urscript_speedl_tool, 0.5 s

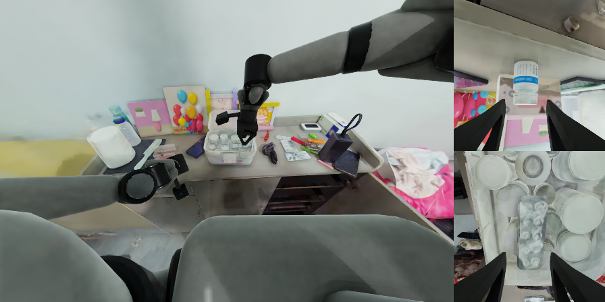R 62 333 384, -5 100 0, 5 1 100, 42. L -224 395 303, -36 69 62, -87 -1 -50, 41. Base. Camera 452, -2 72 69, 100 2 0

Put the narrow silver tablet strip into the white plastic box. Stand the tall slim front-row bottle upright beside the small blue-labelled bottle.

speedl(in_tool([-0.115, 0.094, -0.108, -0.08, 0.19, 0.15]), a=5) # right
rq_move(119) # right
speedl(in_tool([-0.098, -0.006, -0.123, 0.05, 0.39, 0.29]), a=5) # left
rq_move(135) # left
set_base([0.000, 0.000, 0.005])
